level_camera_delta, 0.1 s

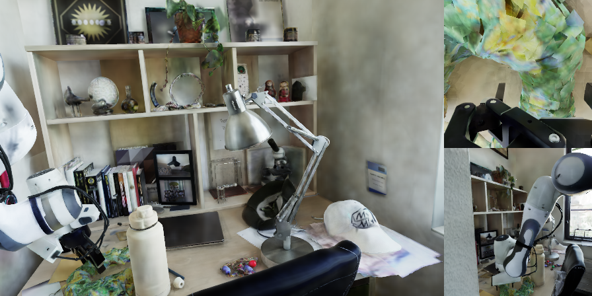R -436 497 718, 17 97 19, -82 3 57, 88. Camera 523, -1 19 98, 100 6 0

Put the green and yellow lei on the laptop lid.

R497509504503500502499
